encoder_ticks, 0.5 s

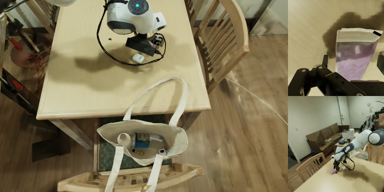R joints -21 86 24 -53 -2 148 -67, 791 -53 10, 27 30 -92, -75 66 0, 83. Camera 560 -702 740, 13 44 -89, 96 -27 1
1805,3029,2320,1443,2021,3730,1285,83

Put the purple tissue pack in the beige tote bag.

1807,3034,2317,1451,2029,3728,1279,82
